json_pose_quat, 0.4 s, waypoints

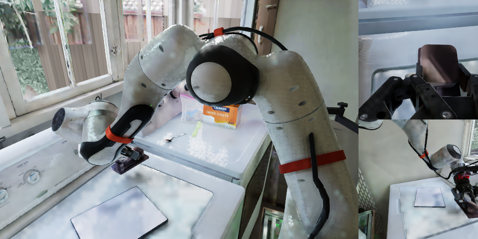R 587 -175 75, -21 -68 -70, -96 29 1, 50. Camera 130 475 606, 34 -83 -44, -93 -38 0
{"arm": {"position": [0.587, -0.175, 0.075], "rotation": [0.312, 0.552, -0.739, 0.227], "gripper": 0.050}}

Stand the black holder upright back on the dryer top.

{"arm": {"position": [0.480, -0.277, 0.085], "rotation": [0.357, 0.337, -0.859, 0.141], "gripper": 0.010}}
